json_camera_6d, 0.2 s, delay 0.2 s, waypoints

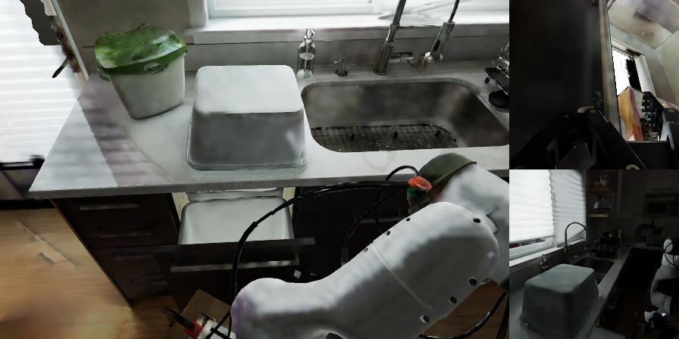R 85 255 830, -90 -43 8, 2 -24 -97, 45. Camera 705, 0 -68 -73
{"arm": {"position": [0.085, 0.255, 0.830], "rotation": [-0.434, 0.873, -0.221, 0.020, -0.235, -0.972], "gripper": 0.045}}

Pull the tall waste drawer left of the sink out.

{"arm": {"position": [0.173, 0.273, 0.814], "rotation": [-0.455, 0.864, -0.217, 0.029, -0.229, -0.973], "gripper": 0.044}}
